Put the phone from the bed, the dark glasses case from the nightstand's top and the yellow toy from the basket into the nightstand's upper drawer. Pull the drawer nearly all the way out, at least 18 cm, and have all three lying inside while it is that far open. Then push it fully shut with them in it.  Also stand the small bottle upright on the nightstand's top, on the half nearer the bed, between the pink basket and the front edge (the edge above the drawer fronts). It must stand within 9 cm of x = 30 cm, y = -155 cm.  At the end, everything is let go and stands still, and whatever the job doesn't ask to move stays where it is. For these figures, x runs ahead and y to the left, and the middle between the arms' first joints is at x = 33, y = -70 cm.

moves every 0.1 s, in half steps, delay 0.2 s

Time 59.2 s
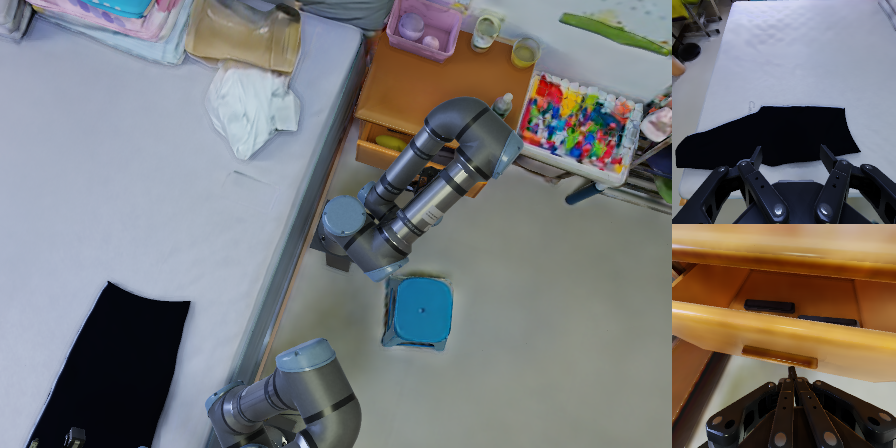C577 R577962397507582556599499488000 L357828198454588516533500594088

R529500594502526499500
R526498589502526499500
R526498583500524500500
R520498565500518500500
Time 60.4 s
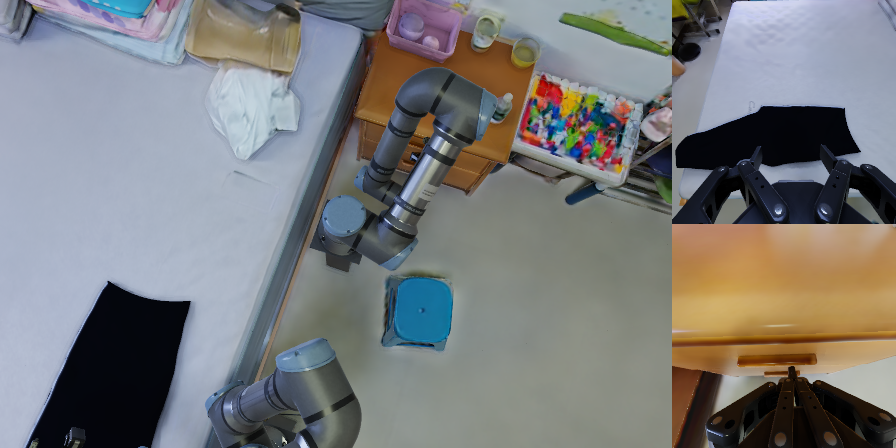C577 R583963418519582554595499468000 L357828198454588516533500594088

R502500505
R502500504
hold
hold
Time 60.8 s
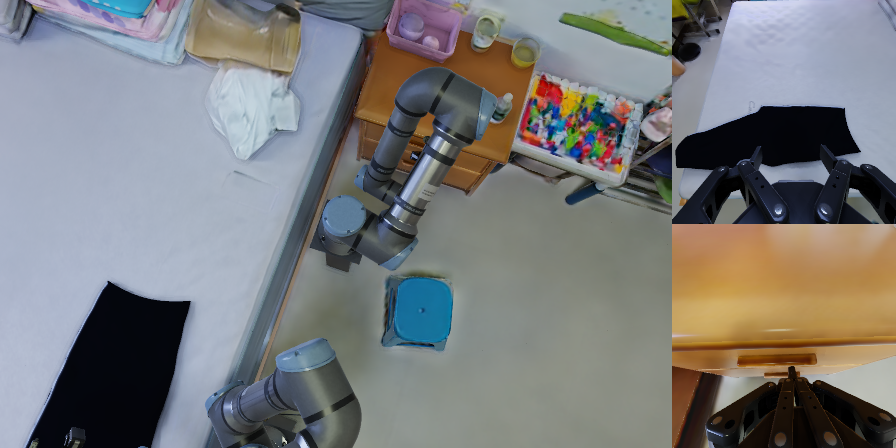C577 R583963419519582554595499468000 L357828198454588516533500594088

hold
hold
R497492493502500499540
R493484484502500499540
R486458464500500500540
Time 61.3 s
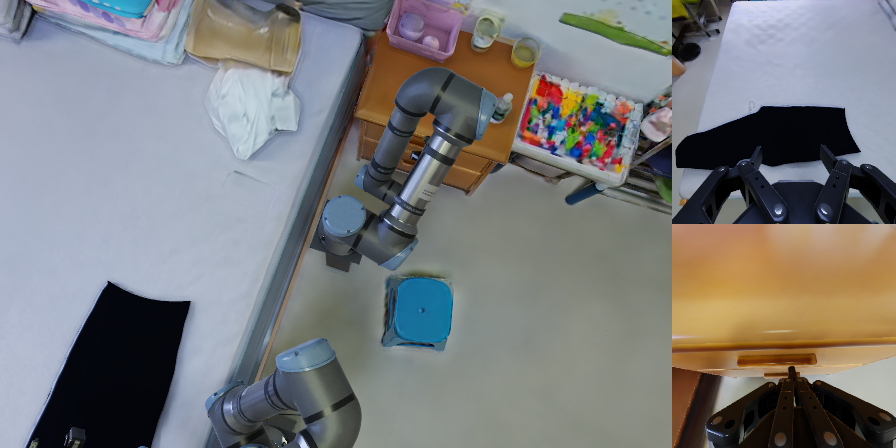C577 R584963419519582554595499468000 L357828198454588516533500594088

R482436445498498501540
R485412447495498502540
R490396458493496503540
R498384475489496505532
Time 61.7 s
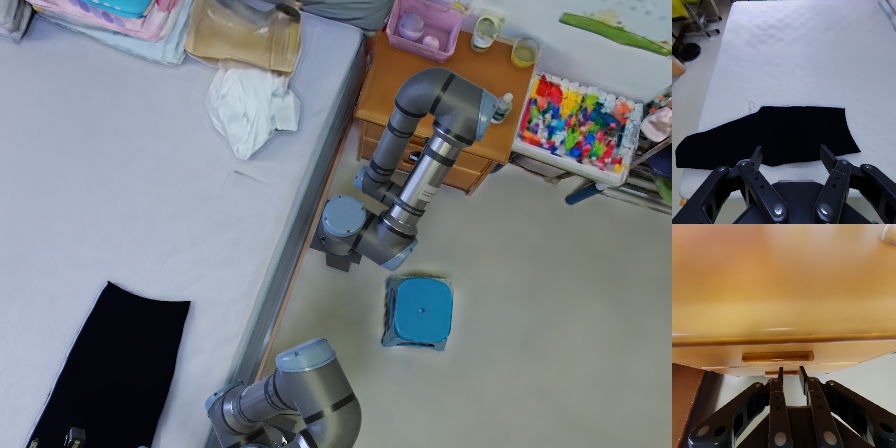C577 R583958416519582554595499468034 L357828198454588516533500594088

R501376488487494506532
R512378501485494505522
R521380513483494505508
R533380520480492504500
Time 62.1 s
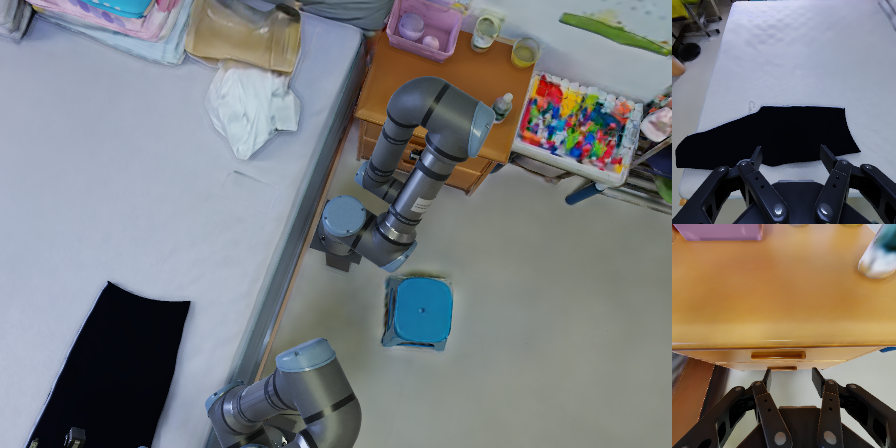C577 R582945413517584551595500469067 L357828198454588516533500594088

R545380528480492504500
R557370530478490505500
R566360530476490506500
R571356528475490507500
